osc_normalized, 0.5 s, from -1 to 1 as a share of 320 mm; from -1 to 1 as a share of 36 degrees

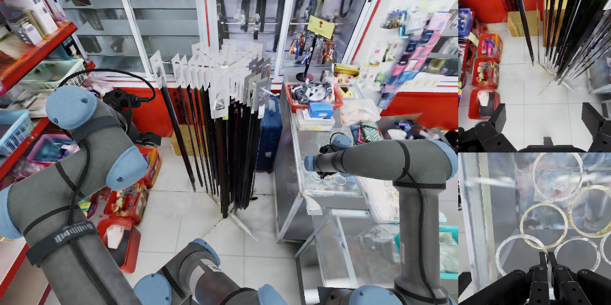R 663 -413 41, 0 0 -100, -1 -100 0, 5. L 372 370 632, 49 3 -87, -1 -100 -4, 87. Camera -64 76 1142, 63 4 -78, 5 -100 -1

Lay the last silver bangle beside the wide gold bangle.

[0.298, -0.273, -0.005, 0.000, 0.000, 0.000, 1.00, 0.000, 0.000, 0.000, 0.000, 0.000, 0.000, -1.00]
